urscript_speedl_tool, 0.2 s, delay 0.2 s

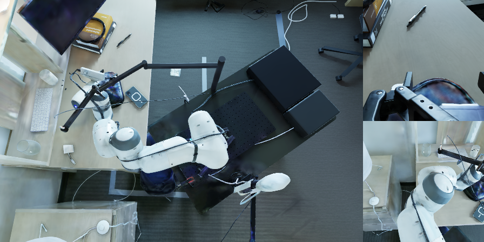R -439 1209 666, 27 49 83, 95 -1 -30, 87. Camera 1291, 0 96 28, 100 0 0

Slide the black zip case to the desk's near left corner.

speedl(in_tool([-0.017, 0.000, 0.040, -0.07, -0.07, 0.05]), a=5)
rq_move(1)
